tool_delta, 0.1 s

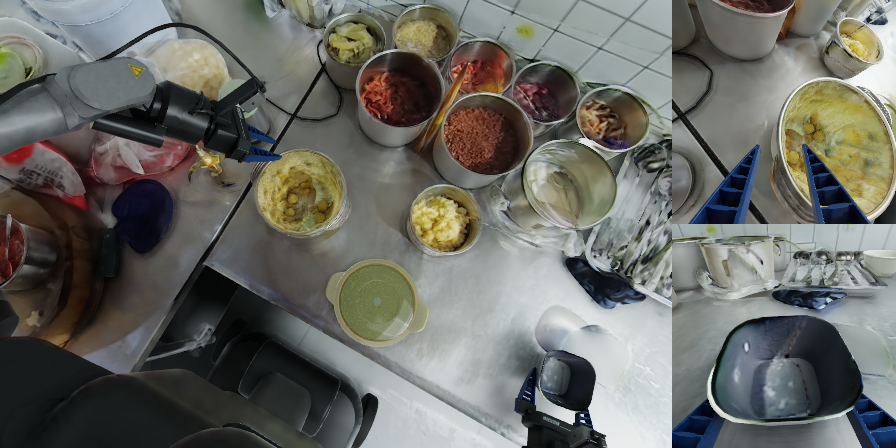R 452 806 -150, 35 36 86, 93 0 -38, 89. L -131 689 318, 72 69 2, 33 -32 -89, 41. Camera 839, 0 97 23, 100 0 0

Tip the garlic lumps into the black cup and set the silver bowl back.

R500500500500500500459 L501497533500500500501
